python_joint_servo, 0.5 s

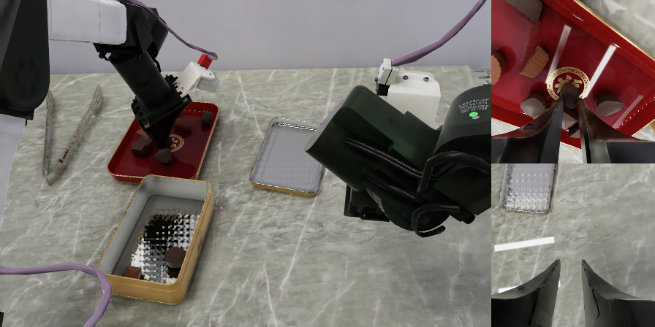R joints 60 70 43 -37 50 56, 214 -139 138, 81 -12 -58, -15 -99 1, 27. L joints -13 134 107 -49 16 51, 472 181 25, 15 -31 -94, -91 -41 0, 21. Camera -138 12 516, 73 2 -68, 0 -100 -2
right.servo_j([1.049, 1.220, 0.752, -0.646, 0.867, 0.986])
right.gripper.move(0.027)
left.servo_j([-0.220, 2.347, 1.865, -0.860, 0.276, 0.889])
left.gripper.move(0.021)

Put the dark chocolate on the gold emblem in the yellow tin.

right.gripper.move(0.026)
left.servo_j([-0.255, 2.056, 1.781, -1.028, 0.242, 1.045])
left.gripper.move(0.014)
